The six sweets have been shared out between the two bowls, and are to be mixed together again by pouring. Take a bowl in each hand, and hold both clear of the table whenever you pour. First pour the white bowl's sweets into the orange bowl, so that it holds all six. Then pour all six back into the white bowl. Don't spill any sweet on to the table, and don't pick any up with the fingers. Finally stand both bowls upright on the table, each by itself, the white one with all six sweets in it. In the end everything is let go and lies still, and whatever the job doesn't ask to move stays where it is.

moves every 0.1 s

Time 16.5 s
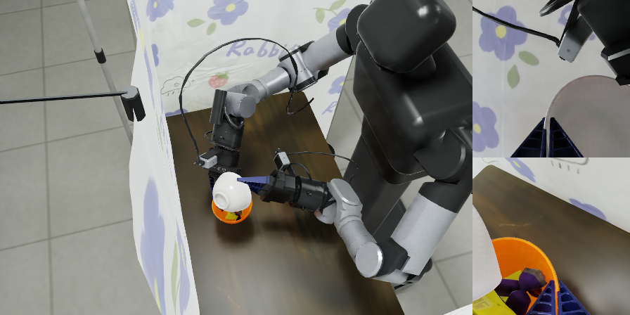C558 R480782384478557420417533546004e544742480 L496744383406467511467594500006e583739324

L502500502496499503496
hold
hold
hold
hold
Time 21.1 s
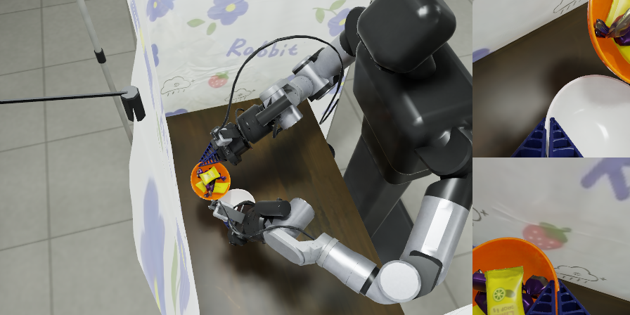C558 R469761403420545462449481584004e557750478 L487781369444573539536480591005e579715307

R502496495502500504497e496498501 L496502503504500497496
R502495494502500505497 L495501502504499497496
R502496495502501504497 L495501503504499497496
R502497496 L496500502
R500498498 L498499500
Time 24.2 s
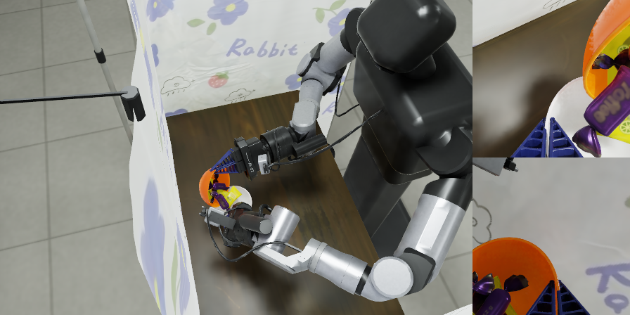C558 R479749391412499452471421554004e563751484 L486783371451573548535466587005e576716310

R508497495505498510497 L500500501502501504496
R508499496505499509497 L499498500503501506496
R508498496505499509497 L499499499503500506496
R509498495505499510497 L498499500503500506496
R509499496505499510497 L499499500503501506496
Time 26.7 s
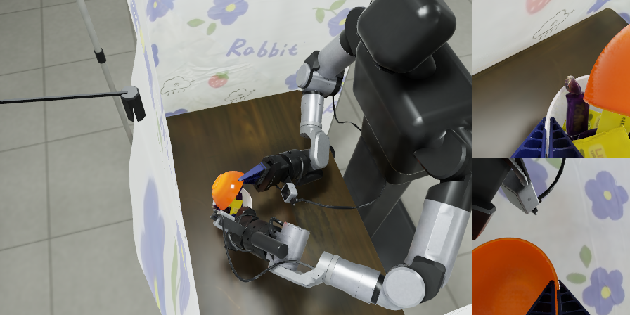C558 R498747382429458444535409524004e562752477 L484782372438555556545467583005e585723308

hold
hold
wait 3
R490494504497501496497
R480488508494502492497
R478485512490503489497
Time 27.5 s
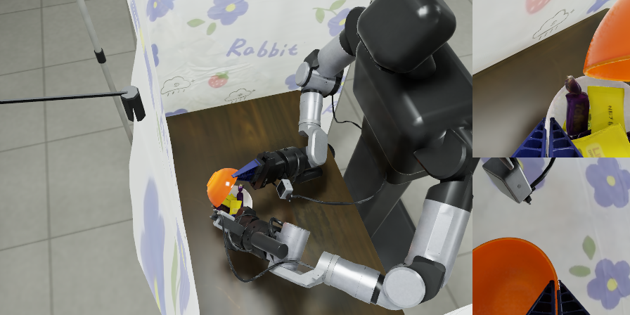C558 R492744385425460448528409529004e562752478 L484782372438555556545467583005e585723308

R479488513488503486497
R481492513488503485497
R482493514488503486497
R484497517488503486497 L500500499
R484498519488503486497 L500500499500499501496
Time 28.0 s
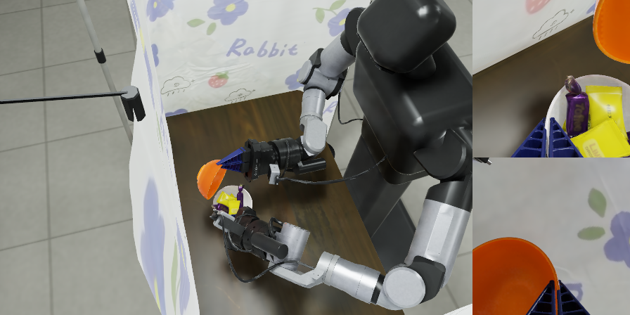C558 R482742392413473460505412548004e564753480 L484782372438555556545467583005e585723308

R484500521489503486497 L501500497500498500496
R484500524489503486497 L503499496500497500496
R485503526488503486497 L503501493499496500496
R486504526488503486497 L504502494499495500496
R488507526488503486497 L504503493498494500496
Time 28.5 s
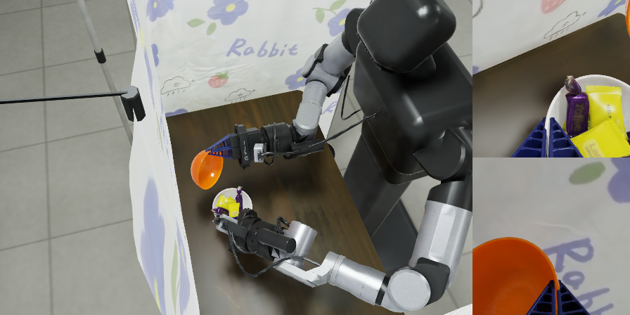C558 R474744405406490469486426565004e567752484 L485782369434556550538467587005e588723306

R489507527488503486497 L506504493498495500496
R491512526489503486497 L506505492499494501496
R492513524489504487497 L505506490499493501496
R495518521488504486497 L506507492499492500496
R496520519488503486497 L505507492498492500496
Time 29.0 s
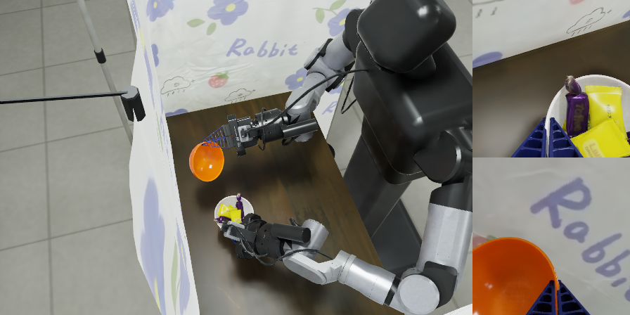C558 R470753416404510474472448581004e569751489 L488786363428558539526471592005e594728307

R499524516489503485497 L506508493499493500496
R500526514489504486497 L506508492499492500496
R502528511488503486497 L506509491499492500496
R503531510489503486497 L506509493499492500496
R504532509489504486497 L505510492498492500496
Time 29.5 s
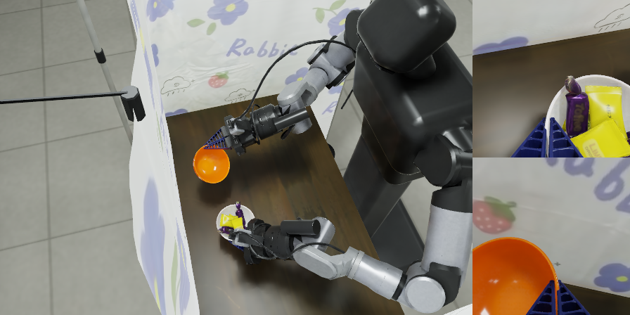C558 R471766422408529475467472590004e571751492 L490791358424559527513474596005e601735311

R505534506489503485497 L505510494499493500496
R505534504489503486497 L505511493499493500496
R505534505489504486497 L505511494499494501496
R507535503489503485497 L504510495500495501496
R506534502489503486497 L503510495500495500496
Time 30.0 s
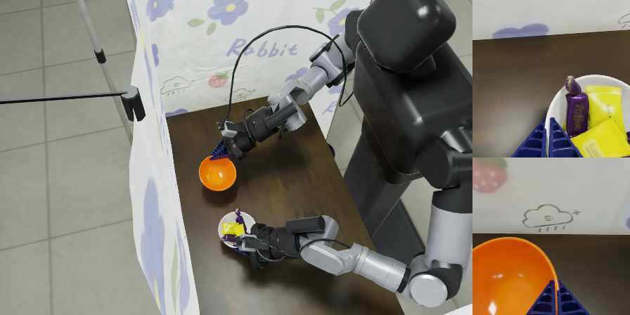C558 R475787423418549471468504595004e573751493 L493797355421560516501476597005e606742317

R505533502489504486497 L502510495499496500496
R504530501490504487497 L502510497499497500496
R501518501494502492497 L501506498e505507508
R500514501497501496497 L500505499
R500515500497501498497 L500505498
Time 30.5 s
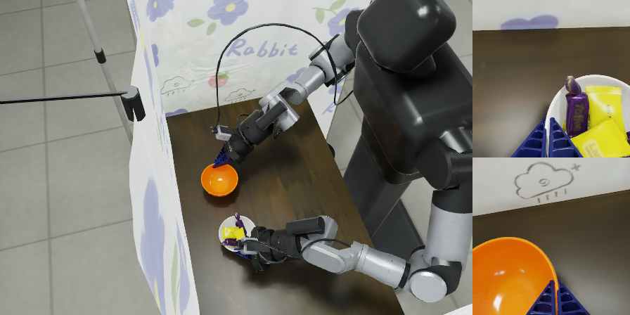C558 R476799423425558467474520594004e572751494 L494801353421560513498477597005e608745321

R501515500497501497497 L500505499
R501513501498500497497 L500504501
R500507501 L500503501
R499506500e504503495 L500502501
R500506500e505503494 L500502501
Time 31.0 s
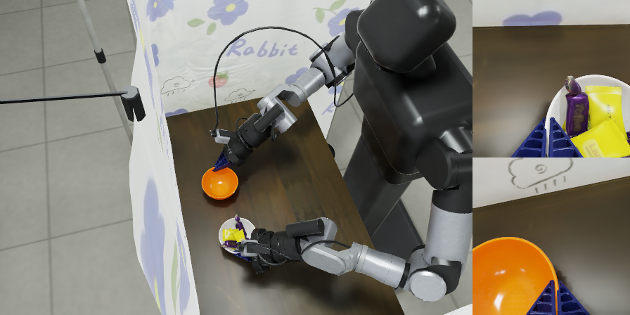C558 R477804423427559466474523594004e573751493 L494803353421560512497477597005e608746321

R500507501 L500502502
R500506501 L500502502
R500506500 L500502502
R500506500 L500502501
R501505500 L500502501
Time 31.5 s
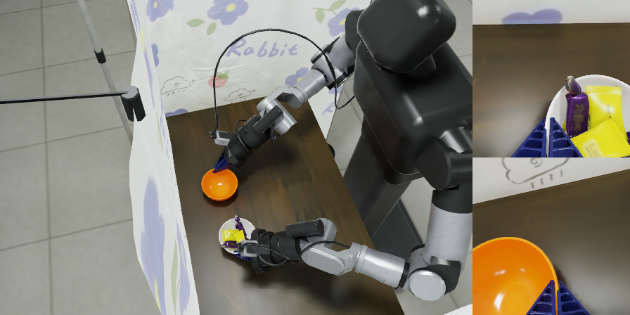C558 R476807424427559466475523594004e574752492 L494804353421560512498477597005e608746322

R501502500
hold
hold
hold
hold
hold
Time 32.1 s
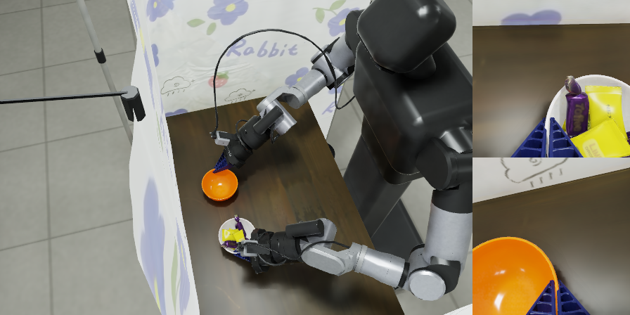C558 R476807424427559466475523594004e574752492 L493804353421559512498477597005e608746322

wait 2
R500500499500500500517 L501501501500499500516
R500500499500500500517 L501501501500499500516
R500500500500500500512 L500499500500500500511
L498498499
L498498499
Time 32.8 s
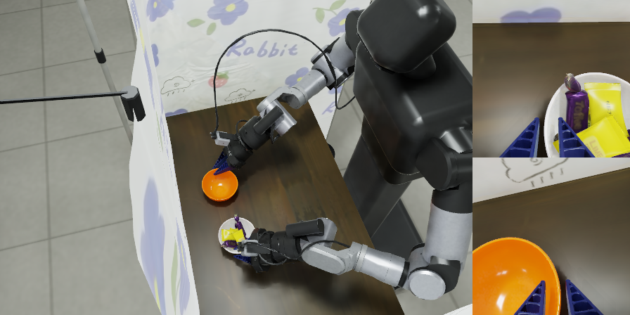C558 R477807423427559466475523594020e574752492 L494805354421560512497477597020e609746322

hold
hold
R510491505 L511490498
R520482510 L522481496
R526472512 L528472494
R527466513 L530466495
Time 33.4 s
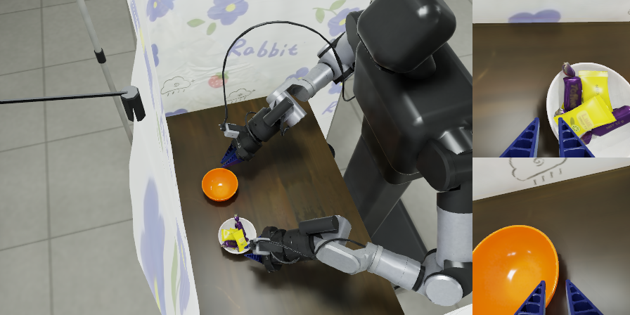C558 R485799427427560466475523594020e580750497 L503796352421560512497477597020e617743318

R526460512 L529461496
R525457512 L528458497
R513473506 L515474499
R503491501e505501499 L504492500
Re504502496
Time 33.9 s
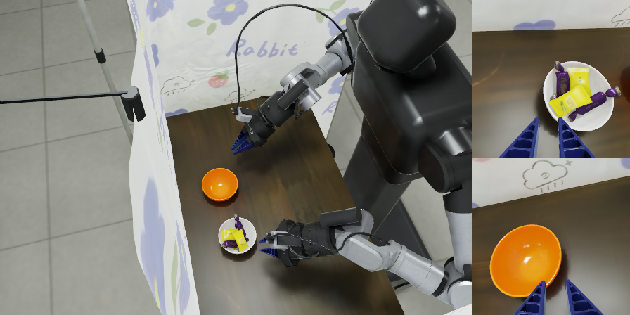C558 R493786431427559466475523594020e586747503 L511784351421559512498477597020e624738312

Le502503503
Le501503503
hold
hold
hold
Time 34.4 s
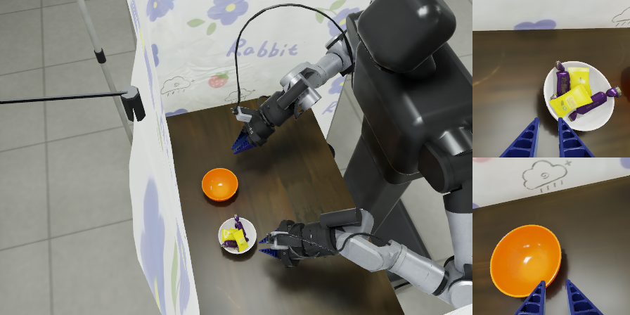C558 R493786431427559466475523594020e586748503 L512784351421560512497477597020e625738313

hold
hold
hold
hold
hold
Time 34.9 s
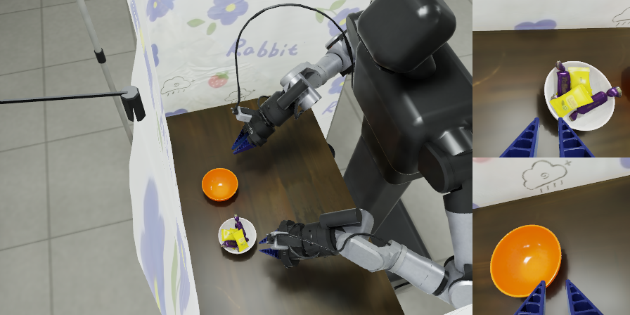C558 R493786431427559466475523594020e586748503 L512784351421560512498477597020e625738313

hold
hold
hold
hold
hold
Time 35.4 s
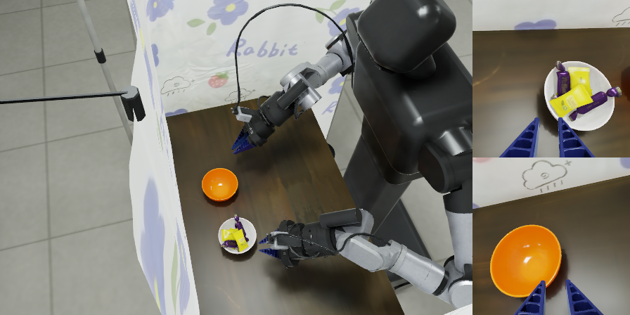C558 R493786431427559466475523594020e586748503 L512784351421560512498477597020e625738313

hold
hold
hold
hold
hold
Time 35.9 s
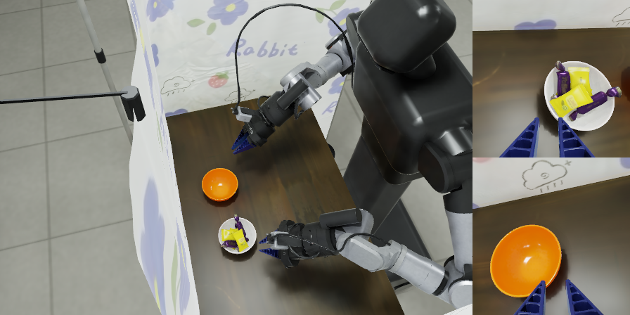C558 R493786431427559466475523594020e586748503 L512784351421560512498477597020e625738313

done
